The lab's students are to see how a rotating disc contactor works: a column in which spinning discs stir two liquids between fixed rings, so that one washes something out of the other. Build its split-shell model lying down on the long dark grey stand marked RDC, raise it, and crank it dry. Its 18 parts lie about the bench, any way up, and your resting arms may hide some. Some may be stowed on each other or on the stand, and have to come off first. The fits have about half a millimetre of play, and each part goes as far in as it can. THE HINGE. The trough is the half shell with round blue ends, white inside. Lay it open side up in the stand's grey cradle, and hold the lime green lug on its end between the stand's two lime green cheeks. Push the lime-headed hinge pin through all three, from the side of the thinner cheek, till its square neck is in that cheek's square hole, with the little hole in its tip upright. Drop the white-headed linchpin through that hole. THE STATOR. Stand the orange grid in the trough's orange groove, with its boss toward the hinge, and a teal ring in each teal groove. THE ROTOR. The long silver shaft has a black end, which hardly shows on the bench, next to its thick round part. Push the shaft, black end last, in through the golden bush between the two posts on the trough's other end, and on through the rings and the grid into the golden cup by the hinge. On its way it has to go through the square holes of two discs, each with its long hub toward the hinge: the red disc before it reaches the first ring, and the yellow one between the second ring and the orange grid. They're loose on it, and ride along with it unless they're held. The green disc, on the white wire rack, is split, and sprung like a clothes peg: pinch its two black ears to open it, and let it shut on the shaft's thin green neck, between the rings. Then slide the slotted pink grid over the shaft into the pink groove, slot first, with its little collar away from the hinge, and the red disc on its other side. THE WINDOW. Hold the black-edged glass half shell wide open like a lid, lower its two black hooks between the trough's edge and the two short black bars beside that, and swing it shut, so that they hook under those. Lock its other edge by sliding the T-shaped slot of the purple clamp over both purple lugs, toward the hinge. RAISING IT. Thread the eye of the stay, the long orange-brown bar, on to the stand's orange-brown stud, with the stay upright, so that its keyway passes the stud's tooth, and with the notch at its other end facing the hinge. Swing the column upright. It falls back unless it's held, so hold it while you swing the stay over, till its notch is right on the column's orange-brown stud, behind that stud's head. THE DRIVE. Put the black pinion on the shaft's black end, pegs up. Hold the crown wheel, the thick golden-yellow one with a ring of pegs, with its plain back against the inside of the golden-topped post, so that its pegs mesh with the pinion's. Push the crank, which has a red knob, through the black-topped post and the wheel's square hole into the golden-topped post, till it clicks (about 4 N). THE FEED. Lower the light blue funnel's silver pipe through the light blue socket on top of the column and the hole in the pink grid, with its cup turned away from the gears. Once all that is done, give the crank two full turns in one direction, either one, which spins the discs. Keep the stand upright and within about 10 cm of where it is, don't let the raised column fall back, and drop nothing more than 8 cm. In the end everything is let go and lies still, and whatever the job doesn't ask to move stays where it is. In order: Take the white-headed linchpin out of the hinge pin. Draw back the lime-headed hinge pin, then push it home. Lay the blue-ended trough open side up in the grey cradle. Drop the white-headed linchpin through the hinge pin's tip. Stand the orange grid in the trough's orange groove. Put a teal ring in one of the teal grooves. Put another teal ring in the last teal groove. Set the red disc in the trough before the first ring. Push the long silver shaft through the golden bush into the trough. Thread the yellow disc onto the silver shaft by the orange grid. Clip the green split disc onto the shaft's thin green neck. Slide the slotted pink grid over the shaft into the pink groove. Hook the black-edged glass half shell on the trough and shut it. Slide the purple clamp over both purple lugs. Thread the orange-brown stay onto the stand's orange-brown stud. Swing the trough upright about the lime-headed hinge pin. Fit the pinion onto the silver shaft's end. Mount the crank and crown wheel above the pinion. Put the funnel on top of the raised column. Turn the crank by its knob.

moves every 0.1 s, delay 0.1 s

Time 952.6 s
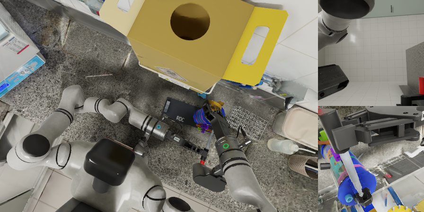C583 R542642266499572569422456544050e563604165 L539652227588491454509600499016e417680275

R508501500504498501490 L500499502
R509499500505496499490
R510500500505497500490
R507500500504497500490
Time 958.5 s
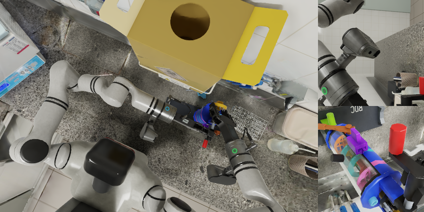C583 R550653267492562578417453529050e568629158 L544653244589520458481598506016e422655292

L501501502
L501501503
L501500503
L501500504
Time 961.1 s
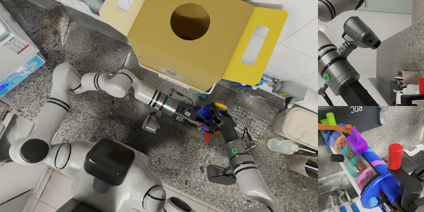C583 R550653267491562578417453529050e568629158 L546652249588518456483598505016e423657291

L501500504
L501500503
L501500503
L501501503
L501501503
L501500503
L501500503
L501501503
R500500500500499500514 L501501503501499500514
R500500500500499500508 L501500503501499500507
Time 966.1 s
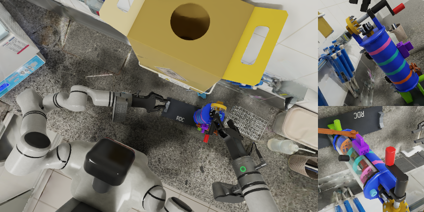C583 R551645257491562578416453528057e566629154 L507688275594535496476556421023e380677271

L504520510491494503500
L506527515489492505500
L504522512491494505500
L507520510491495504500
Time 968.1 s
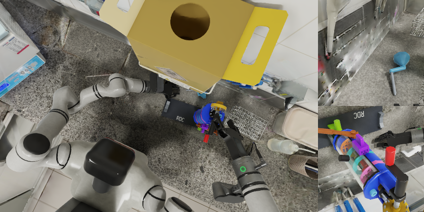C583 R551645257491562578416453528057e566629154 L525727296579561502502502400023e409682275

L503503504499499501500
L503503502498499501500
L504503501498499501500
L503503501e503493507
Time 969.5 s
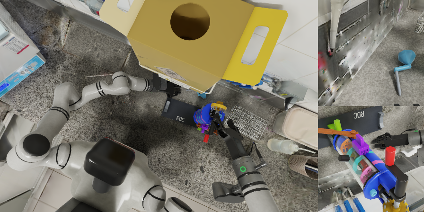C583 R551645257491562578416453528057e566629154 L527729298577563502504500400023e413678278

L522491497
L520498496
L522504499e522489504
L524500496e523487504
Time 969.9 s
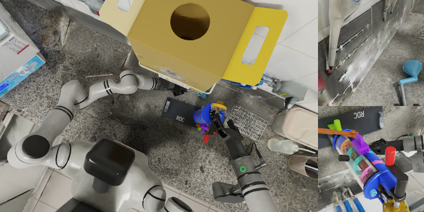C583 R551645257491562578416453528057e566629154 L535728298577563503504500400023e420676279

L518502498
L513506498
L511506497
L509504497
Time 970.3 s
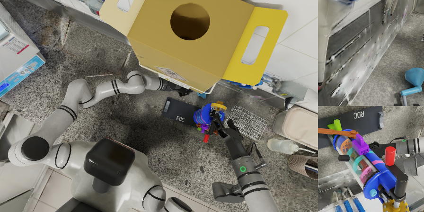C583 R551645257491562578416453528057e566629154 L542730299577563503503500400023e427673280

L508503497
L505502497e505492504
L504501497e504491505
L504500502
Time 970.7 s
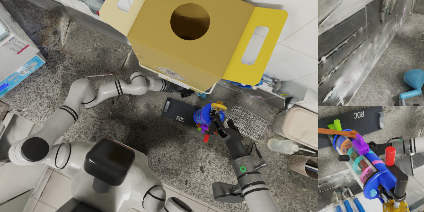C583 R551645257491562578416453528057e566629154 L544732297577563502503499400023e430671279

L504503502
L505504498
L505502497
L503500497
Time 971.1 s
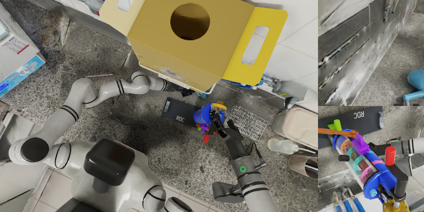C583 R551645257491562578416453528057e566629154 L545733299577563503503500400023e431670280

L502500498e502496502
L501500498e502496503
hold
hold
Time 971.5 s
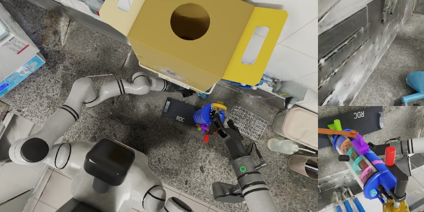C583 R551645257491562578416453528057e566629154 L546733298578563502503500400023e432670280

hold
hold
L500500499500500501477
L500500500500500501477
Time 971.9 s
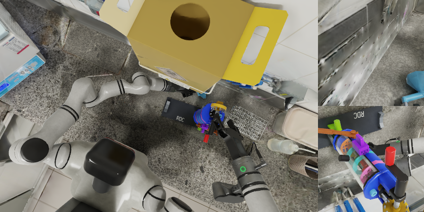C583 R551645257491562578416453528057e566629154 L546733298577563502503499400017e432669280

L501500500500500500489
L500500500500499500495
L500500500500500500495
L500500500500500500495
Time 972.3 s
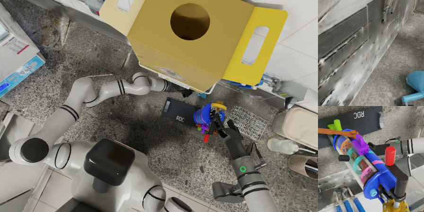C583 R551645257491562578416453528057e566629154 L546733298577563502503500400005e432669280

hold
hold
hold
hold
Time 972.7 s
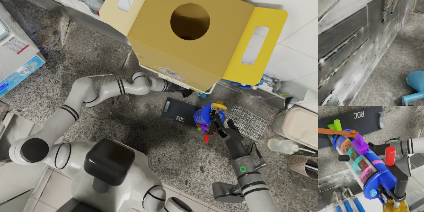C583 R551645257491562578416453528057e566629154 L546733298577564502504499400005e431669281

L497492499
L494484498
L484479500503501498495
L474478500504500496495
L476485503503499497495
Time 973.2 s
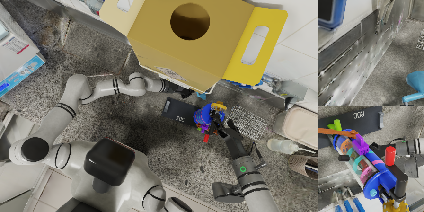C583 R551645257491562578416453528057e566629154 L543725295579561502503500400005e425669283

L473490507504499496495
L468489505505500494495
L464489506505499494495
L477494506503499497495
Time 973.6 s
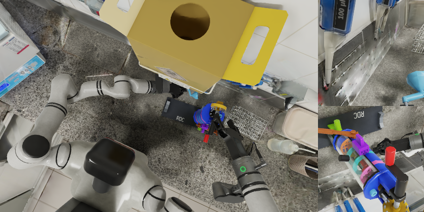C583 R551645257491562578416453528057e566629154 L532719296584554506503506400005e410672284

L477495505503499496495
L471490503505499493495
L464490505505498493495
L477495505503499496495
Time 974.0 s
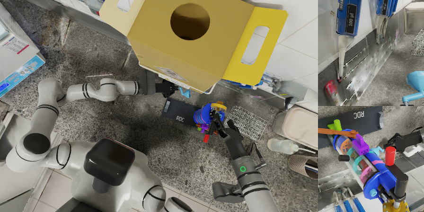C583 R551645257491562578416453528057e566629155 L521714296588546509504512401005e396674281

R493492496497502504500 L477494504504499495495
R487483492493505508500 L471489501506499491495
R485480491492505507500 L464490503506498491495
R477488499491505507500 L465487503507497490495
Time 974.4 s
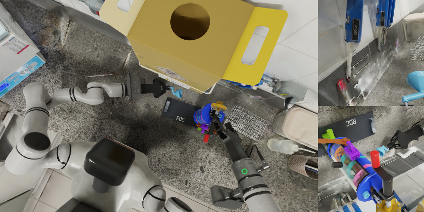C583 R548641255490566574422448535057e565622156 L511710296592536512506519402005e382673276

R469494506490507509500 L466484501509497488495
R475497507492504506500 L475489501507498491495
R477503509493504504500 L481489501507497492495
R472508512492506506500 L484487497508497491495
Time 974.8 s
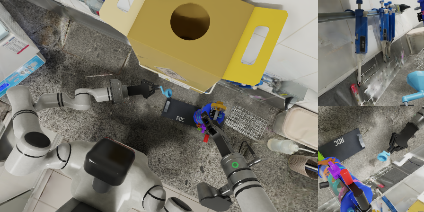C583 R538638257488573567432444548057e562607160 L499705296596520518512529405005e370669272

R470510512492505506500 L485489494506498491495e490500488
R473514512492505505500 L488487495507498491495
R473518513492505505500 L490486494508497491495
R473520513492506505500 L491486491507497490495
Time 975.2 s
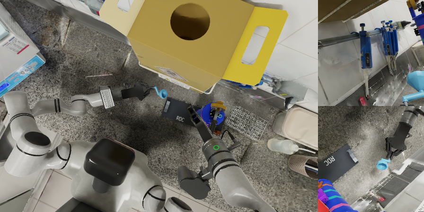C583 R526643262485579560443444560057e556593165 L494699294597505523519537409005e367670266

R484514508495504503500 L495492494503498494495
R485516507495503502500 L491490495504498495495
R481522510493505504500 L486483492506497492495
R477527512492506504500 L483481490506497491495
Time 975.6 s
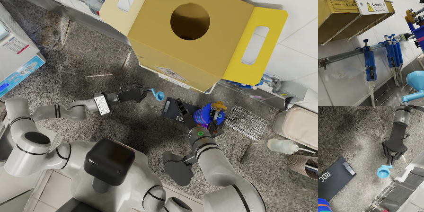C583 R518649267484582555450445567057e548583171 L490694291596493526526542413005e365672261

R487519507495504502500 L489489494504498495495
R489520506495503502500 L496497499
R485525510494505503500
R483529510494505503500
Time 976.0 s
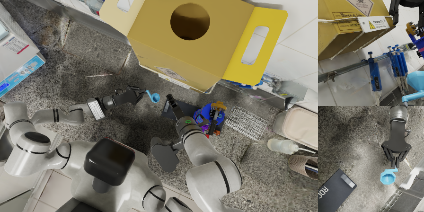C583 R511657271483585549458448574057e540576179 L487690289595486527531544416005e363673257

R488521506496503502500
R493518504496503501500
R493517505496503502500
R494516505496502502500
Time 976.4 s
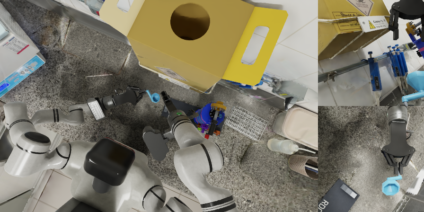C583 R506665274483588545463452580057e534573188 L487690289595486528531544416005e363673257

R495513505497502501500
R496511504
R496508503499501500500
R497507502499501501500
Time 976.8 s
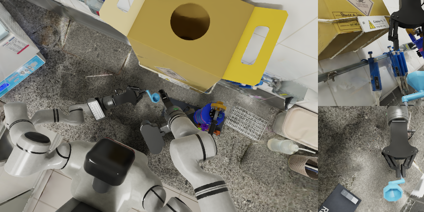C583 R504670276483589543466454582057e531572194 L487690289595486528531544416005e363673257

R497506501
R498506501498501500500
R497506500
R498506501499501501500
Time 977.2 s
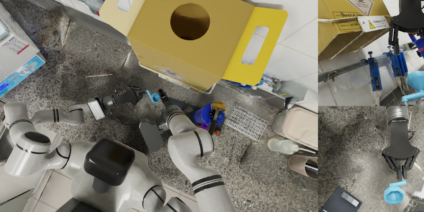C583 R503672277482589542467455583057e530572196 L487690289595486528531544416005e363673257

R498505501
R499503500
hold
hold
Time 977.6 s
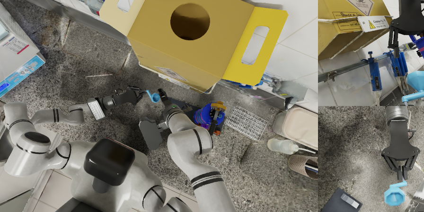C583 R503673277482589541469455584057e529572198 L487690289595486528531544416005e363673257

hold
R490508500
R483514500
R483515499
R490513502
R495512504500500499500
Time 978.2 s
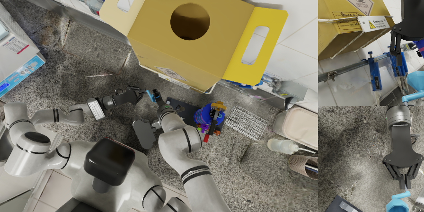C583 R497678278482589542469455583057e526572202 L487690289595486528531544416005e363673257

R498511503
R498510502
R498508502
R499505501
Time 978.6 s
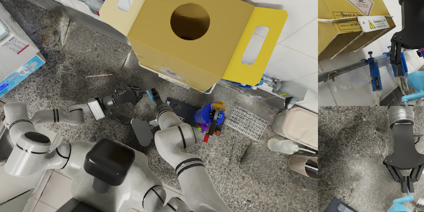C583 R496682279483589542468455583057e523572206 L487690289595486528531544416005e363673257

R499504501
R499504502
R499505502
R499505502
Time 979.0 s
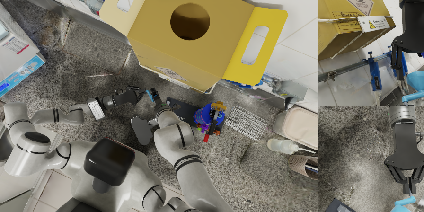C583 R496684280483589541468455584057e523573208 L487690289595486528531544416005e363673257

R499504502
R499502501
hold
hold
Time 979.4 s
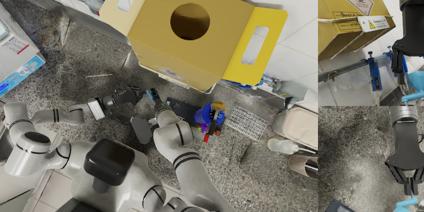C583 R496685280483589541468455584057e522573209 L487690289595486528531544416005e363673257

hold
R500499501501500500460
R500499501501500500460
R501500499500500500460
R501500500500500500463
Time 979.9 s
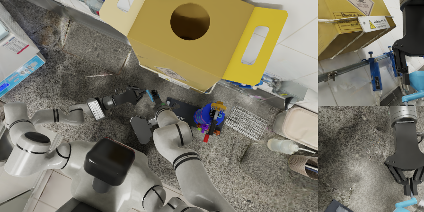C583 R495685280483589542469455583038e522573209 L487690289595486528531544416005e363673257

R501500500500500500463
R501500500500500500463
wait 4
L500500500500500500528
L500500500500500500528
L500500500500500500521
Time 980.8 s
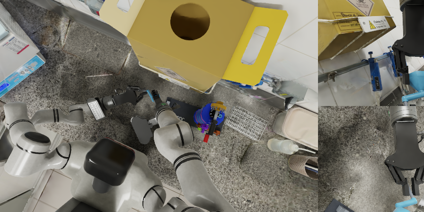C583 R496685280483589542468455583038e522573209 L487690289595486528531544416020e363673257

hold
hold
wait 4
L492501498
L484502495
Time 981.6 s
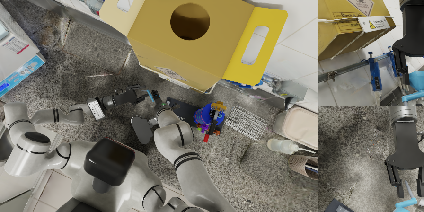C583 R496685280483589542469455583038e522573209 L486690289595486528531544416032e363672257

L473504493
L467505492
L476505495
R506487497500495497490 L490502499
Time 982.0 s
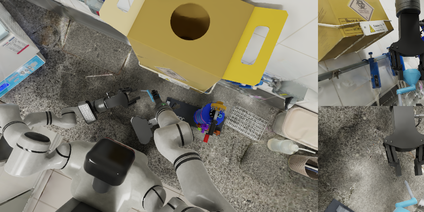C583 R496685280483589542469455583038e523573208 L476691286595486528531544416032e359668255

R513474493500491494490 L498499500
R516467494501490494490
R510480496501494496490
R510480496500495497490
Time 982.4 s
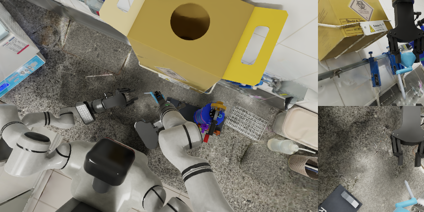C583 R500676278484590540456458579038e527572201 L475692285595486528531544416032e358667254

R514474492500492495490
R516467493501491494490
R509480495500495496490
R510480495501496497490
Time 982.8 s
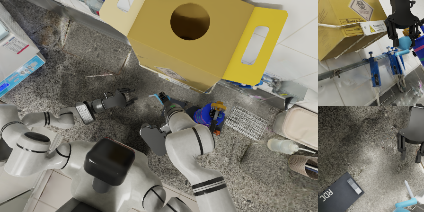C583 R506666275487592538445461574038e531572195 L475692285595486528531544416032e358667254

R515474491501493495490
R517468491501492495490
R509481494500495497490
R510482494501496497490
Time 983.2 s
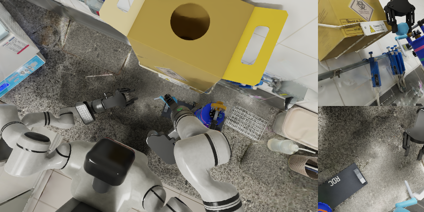C583 R511657272489592537437465569038e534573189 L475692285595486528531544416032e358667254

R514475490501494495490
R517468489502493495490
R510481493501496497490
R511482493501496497490
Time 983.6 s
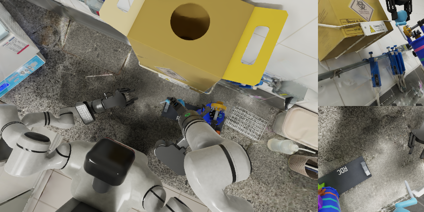C583 R516647268491592538429468563038e536574185 L475692285595486528531544416032e358667254

R515475490501494496490
R518470489502494495490
R511482493502497497490
R511483493502496497490
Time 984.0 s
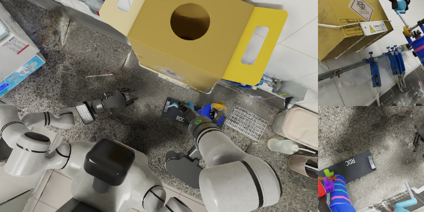C583 R522638264494592538423471557038e538575182 L475692285595486528531544416032e358667254

R517477489501494495490
R520472488502494495490
R512483493501497497490
R513484493501497496490
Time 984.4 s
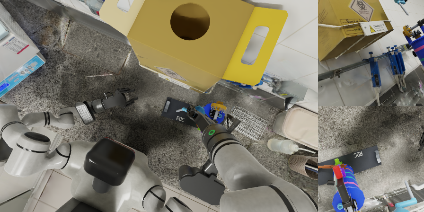C583 R528629260496592540417475550038e539575180 L475692285595486528531544416032e358667254

R520479490502494494490
R524475488503494494490e506503497
R514485492501497497490
R519491494501498495490
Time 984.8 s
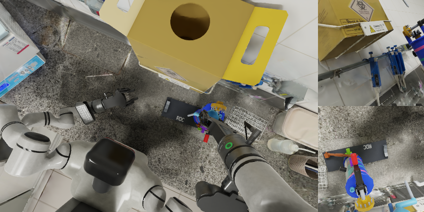C583 R535621257500591542412480543038e541576179 L475692285595486528531544416032e358667254

R529489494502495492490
R533486493502494491490
R533500498501496491490
R533513503501498491490
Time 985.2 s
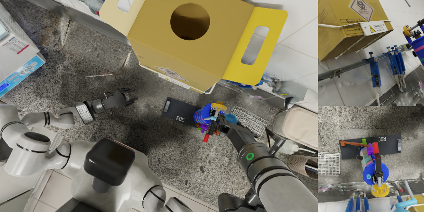C583 R546617255507589544407490535038e542577178 L475692285595486528531544416032e358667254

R532516504501499492490
R526520505501499493490
R521524507501500494490
R514516504501500497490
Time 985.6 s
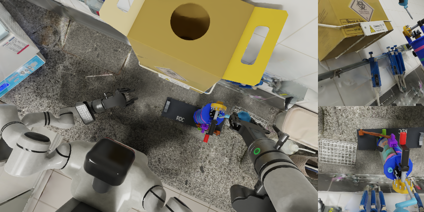C583 R557624257516587546405500532038e546580175 L475692285595486528531544416032e358667254

R509512503
R508515503500501498490
R507517502
R504514501
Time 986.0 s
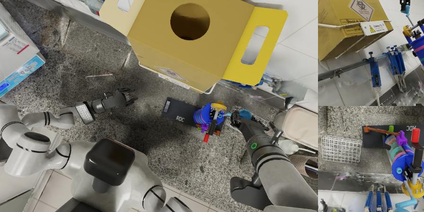C583 R560630258519587546405503532038e548582173 L475692285595486528531544416032e358667254

R503511500
R503506500
R502506500
R501507499
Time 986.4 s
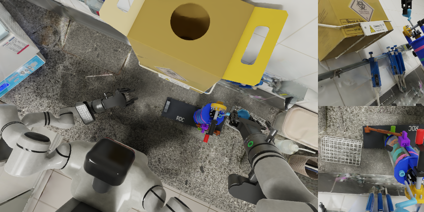C583 R561634259519587546405503532038e549583172 L475692285595486528531544416032e358667254

R501507499
R502505500
R502506499
R502506499
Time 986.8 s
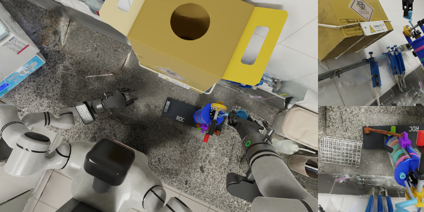C583 R561636259519587546405503532038e549584171 L475692285595486528531544416032e358667254

R501505499
R501503500
hold
hold
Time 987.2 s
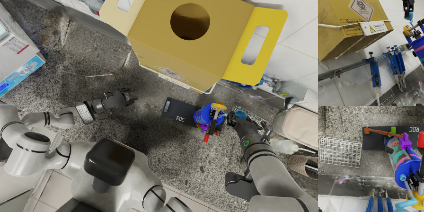C583 R561638259519587546405503532038e550584170 L475692285595486528531544416032e358667254

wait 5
R501502499
R501504498501500501490
R501505499
R501505500
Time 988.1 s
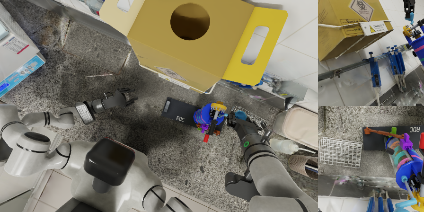C583 R561639258519587547405503533038e550585170 L475692285595486528531544416032e358667254

R500505500
R500506500
R500507500
R501508500
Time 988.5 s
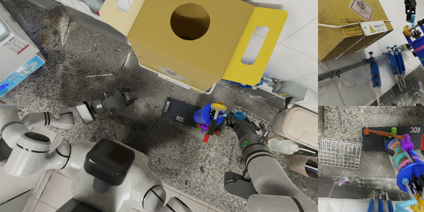C583 R561641258518586547406502533038e551586169 L475692285595486528531544416032e358667254

R501509500
R500509500
R500509500
R501509500
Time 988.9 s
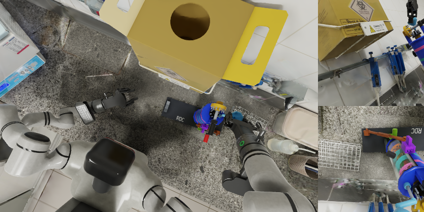C583 R561645258518586547406502533038e551587168 L475692285595486528531544416032e358667254

R501509500
R501509500
R500508500
R500506500
